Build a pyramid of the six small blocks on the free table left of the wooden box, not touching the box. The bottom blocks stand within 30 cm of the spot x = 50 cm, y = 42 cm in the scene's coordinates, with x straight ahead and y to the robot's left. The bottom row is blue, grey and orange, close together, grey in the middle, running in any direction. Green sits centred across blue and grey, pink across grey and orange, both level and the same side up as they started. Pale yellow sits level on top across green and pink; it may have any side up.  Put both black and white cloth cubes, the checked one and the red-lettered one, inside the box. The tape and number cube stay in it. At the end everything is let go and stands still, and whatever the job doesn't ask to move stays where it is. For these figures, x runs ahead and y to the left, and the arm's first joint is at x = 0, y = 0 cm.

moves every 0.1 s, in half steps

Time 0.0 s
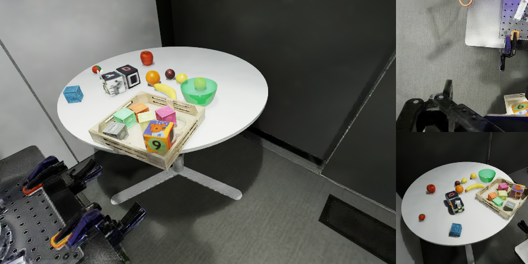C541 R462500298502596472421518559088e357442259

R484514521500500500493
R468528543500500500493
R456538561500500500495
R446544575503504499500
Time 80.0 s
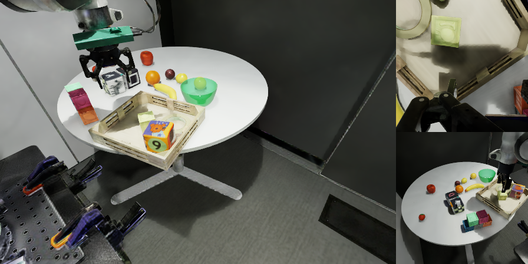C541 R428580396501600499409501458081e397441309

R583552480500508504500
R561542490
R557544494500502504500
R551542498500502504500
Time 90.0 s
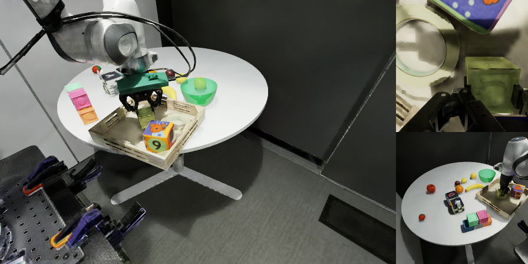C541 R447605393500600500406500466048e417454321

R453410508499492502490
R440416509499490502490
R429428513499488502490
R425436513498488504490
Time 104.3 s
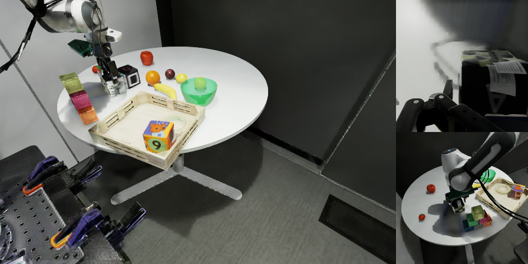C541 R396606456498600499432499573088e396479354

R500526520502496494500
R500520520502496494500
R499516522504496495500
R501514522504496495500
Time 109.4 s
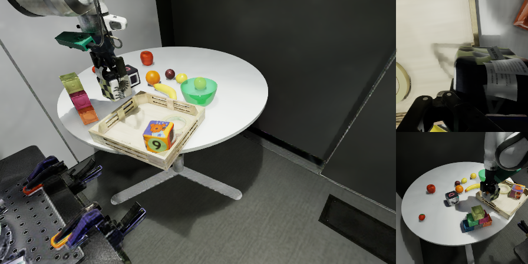C541 R420586409501600496417503556076e398446321

R532490427509486504490
R534492427511484505490
R535498430512484503490
R537504431510484502490
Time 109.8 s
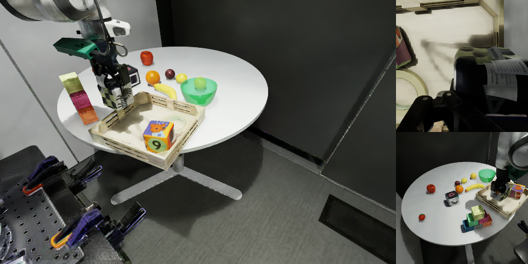C541 R426586396500600496414502551076e398443315

R535516435511484500490
R535526439511484500490
R530544456511486500490
R525554472510488502490
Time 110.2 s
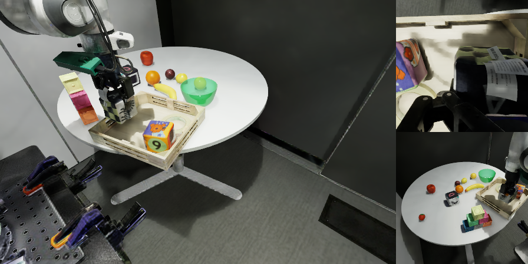C541 R430591385500600497412501547076e398442312

R519544491508490501490
R517550507509492500490
R516550518509492500490
R515550522507494499490
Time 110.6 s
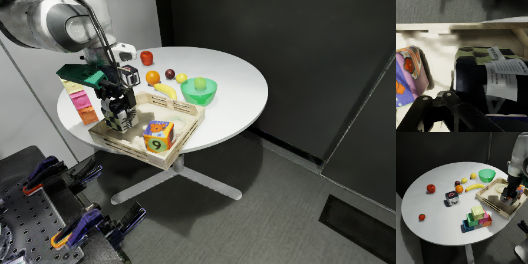C541 R430598382499600497411500545076e401444314

R514548523507494499490
R513536525507496499490
R511530529507498499490
R512526532508498497490
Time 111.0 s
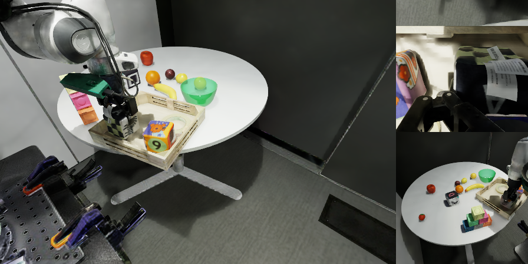C541 R430603381498600497410500544076e404446317

R514526532508498497490
R514526532508498497490
R512528532505498498490
R514526532505500498490
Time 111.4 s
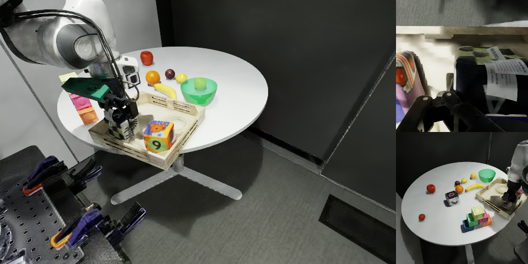C541 R430605380498600497410500544076e405447319

R513520534506500496490
R515514535508500497490
R513510534508498497490
R514506532508498497490
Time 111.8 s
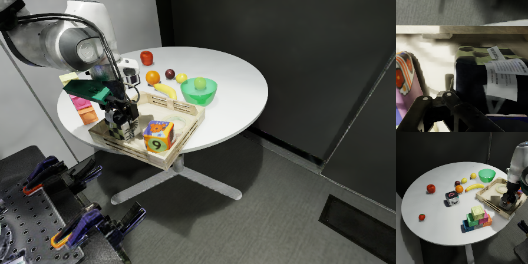C541 R430607381498600497410500544076e406448320

R514506532508498497490
R514506532507498499490
R510508526
R508508517
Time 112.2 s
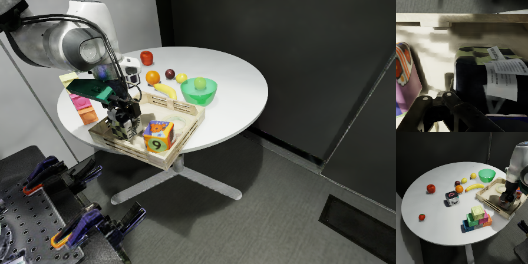C541 R431607384499600500410499544076e407449321

R505506509
R503502503
hold
R499496497
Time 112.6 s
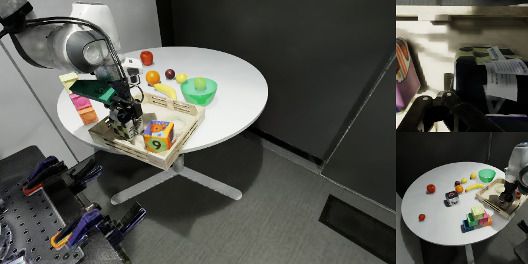C541 R432608385499600501410499544076e408450322

R499496497
R500496496
R500496496
R500496496
R500496496
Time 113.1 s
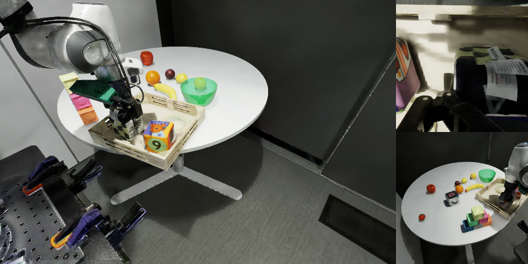C541 R432608385499600501410499543076e408450322

R500496496
R500496496
R500496496
R500496496
R500496496
R500496496
R498498495
R498498495
R497500497
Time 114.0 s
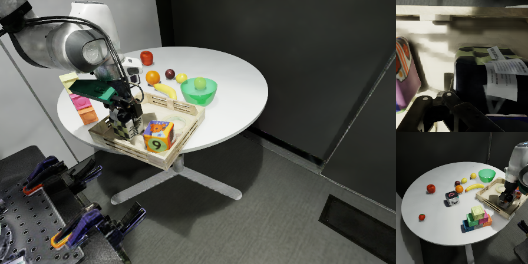C541 R432608385499600501410499543076e407450322

hold
hold
hold
hold
R500500500500502500514
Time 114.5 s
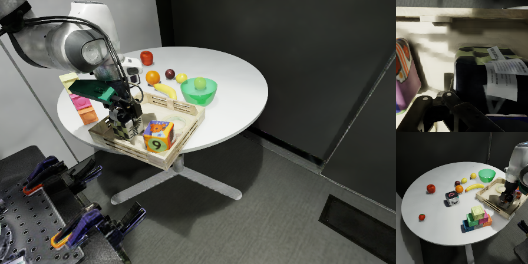C541 R432607385499600501410499543076e407449321

R500500500500502500512
R500496500500502500512
R500492500500502500505
R500468500
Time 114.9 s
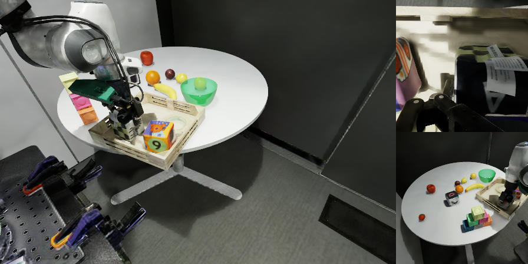C541 R432607385499600501410499543088e407449321

R498444499
R496420498
R494404498
R489406510498496499500
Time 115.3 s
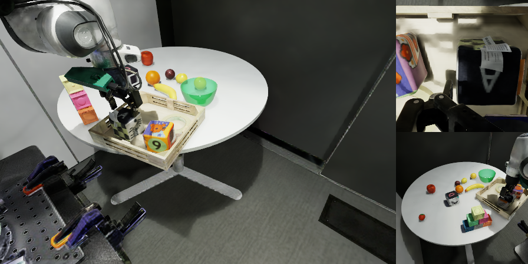C541 R433597386500600501410499544088e402445316

R484412526498494499500
R477434549497482501500
R474452569499472502500
R474468589498466504500
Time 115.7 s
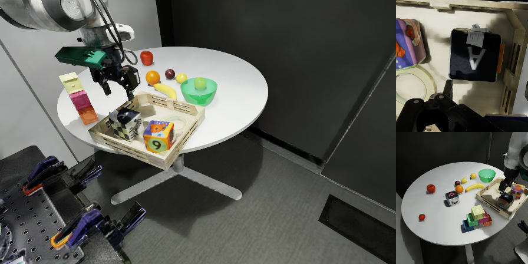C541 R430586391501600501407501536088e397441311

R474480600498462504500
R473488606498460504500
R474498609497458503500
R476504610497458503500
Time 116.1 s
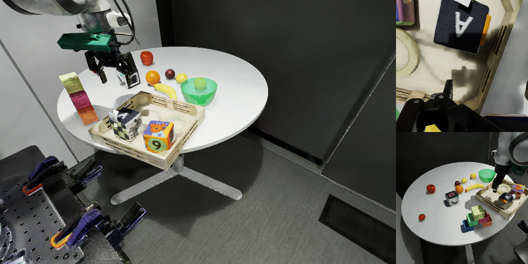C541 R426581404501600502401500517088e397443314

R477508612497458503500
R479512613497458503500
R481512614497458503500
R480514616496458500500
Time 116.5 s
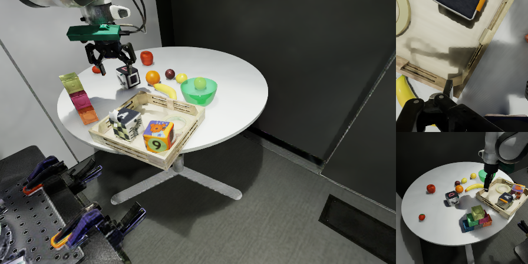C541 R422580417500600502400500496088e400447321

R480516616496458500500
R480518616497456501500
R480518616497458501500
R482520616497458501500
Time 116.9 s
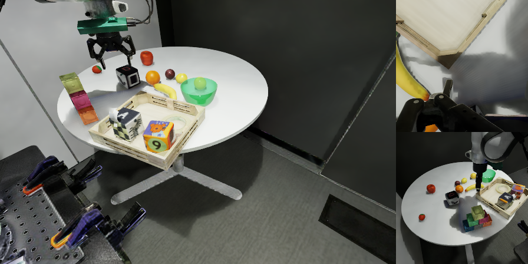C541 R418579430500600501403500475088e403452328

R482522616497458501500
R481524618497458501500
R482526616497458501500
R482528616497458501500
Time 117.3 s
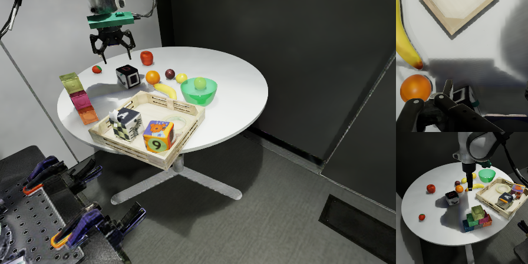C541 R415579444500600501411500455088e405460337

R482532616497460501500
R484534617497460501500
R484538617497460501500
R491536590498472499500
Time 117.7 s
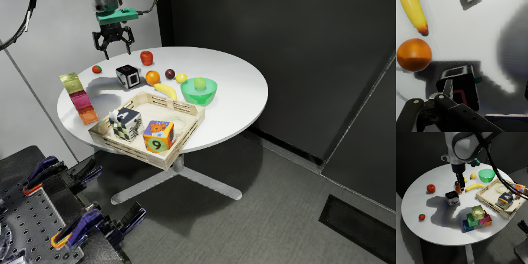C541 R411580457499600500422500438088e405470345

R494538585498474499500
R496540575498476499500
R497538573498478499500
R499534558498484499500
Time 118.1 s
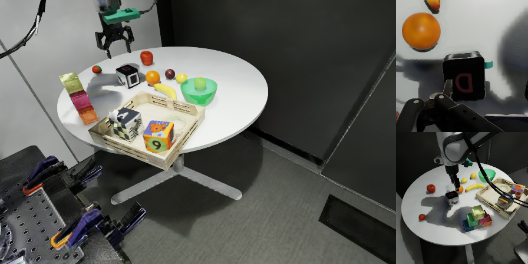C541 R409583466499600500430500429088e404479351

R502538551498488499500
R503540543498490499500
R505540539498492499500
R505540535498494499500
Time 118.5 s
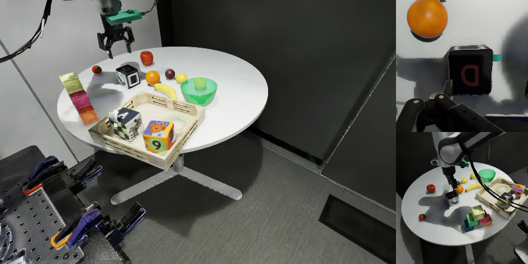C541 R408585470499600500434499425088e403485355

R504540530
R505538528499496497500
R506538527
R505536524499496497500
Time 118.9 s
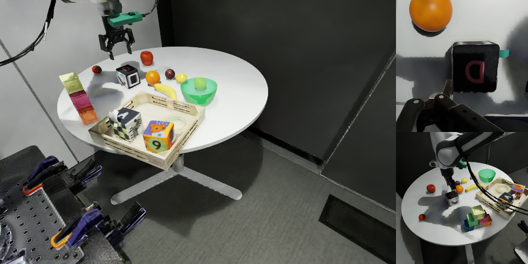C541 R407587473498600500436499423088e403489357

R506532520
R509528515
R510526511
R511524509
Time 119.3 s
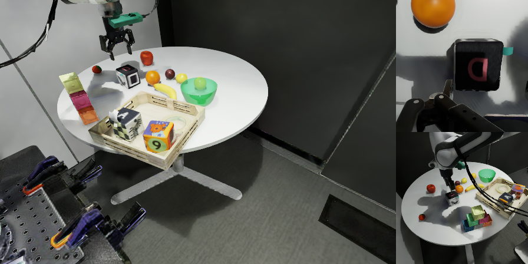C541 R407588474498600500437499423088e402492358

R510524507
R508524506
R508522508
R504514506
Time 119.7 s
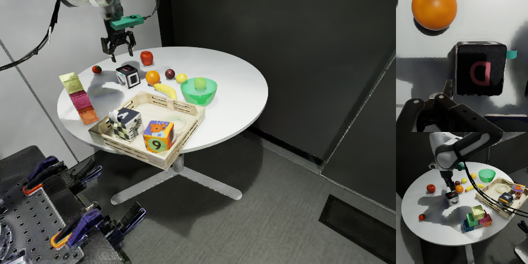C541 R408590475499600499437499422088e402494358

R502506505
hold
R500494500
R498494499
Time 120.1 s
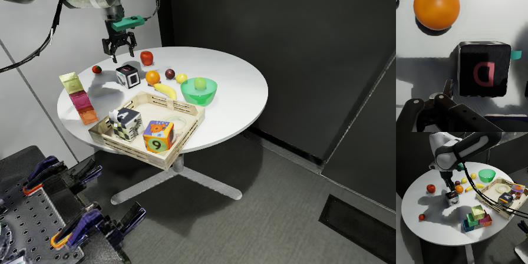C541 R408591476500600499437499423088e402496359

R499496497
R499498497
R500500496
R500500496
R500500496
R500500496
hold
R500500496
R500500496
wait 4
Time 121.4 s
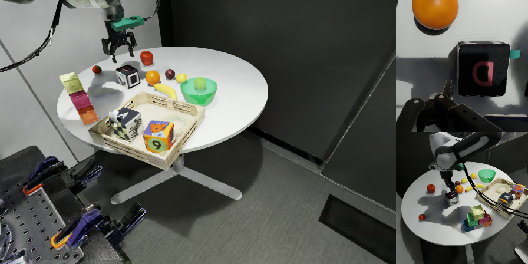C541 R408591475499600499437499423088e402496359

R501496498
R503496499
R503496499
hold
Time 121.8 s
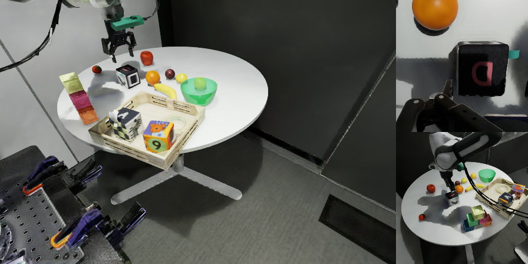C541 R408591475500600499436499423088e402495359

hold
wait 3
R498500504
R499524506
R500550509
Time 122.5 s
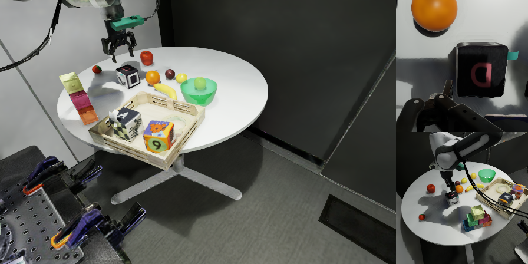C541 R408591474500600499437499423088e402495359

R502568512
R502578516
R503574519
R505562519
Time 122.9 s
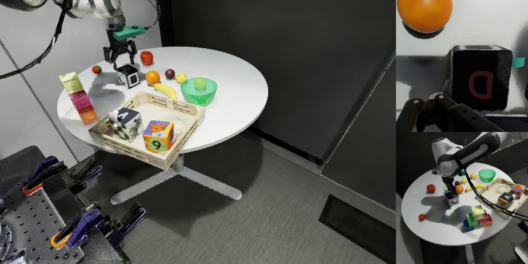C541 R407600473498600498437497423088e402499360

R506548520
R506538520
R505536518
R505536518
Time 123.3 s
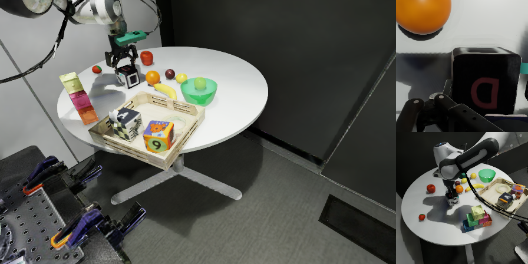C541 R407604473498600498437497423088e403502360

R505534518
R506532516
R505530518
R505524518
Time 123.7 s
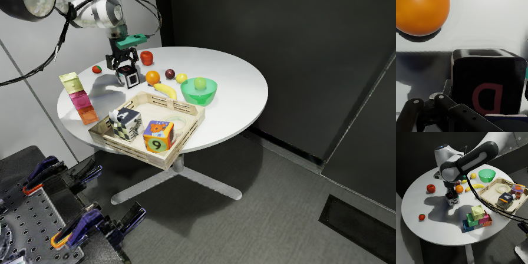C541 R407607473498600498437497423088e403503360

R505518518
R507514518
R507512518
R507512518
R507512518
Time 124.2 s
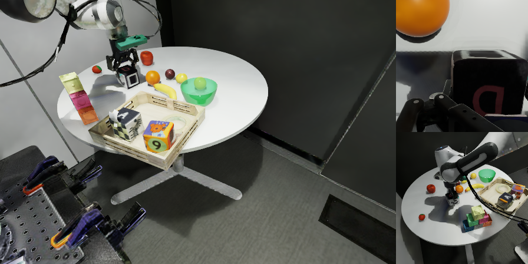C541 R407608473498600498437497423088e402504360

R505510519
R505506519
R504498515
R506494511
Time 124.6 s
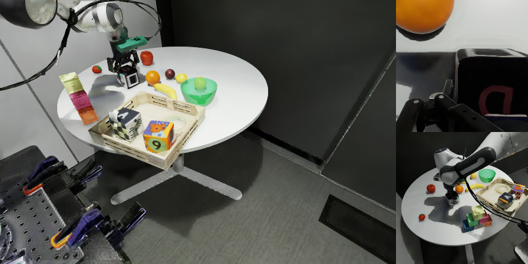C541 R408610475500600499437499423088e401507361

R505492504
R504494502
R500498496
R498500495
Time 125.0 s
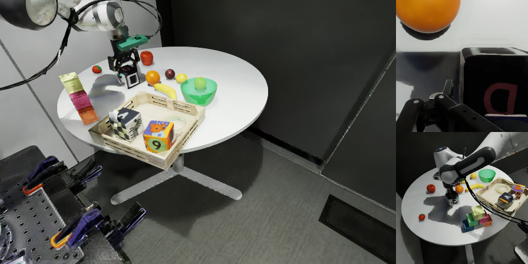C541 R408609476500600500436500423088e401507361

R499500493
R499500493
R498500495
R498500495
R498500495
R498500495
R498500495
R498500495
R498500495
R498498495
R497498497
R499498497
R499496497
R499496497
R499496497499500502460
R499498497499500502460
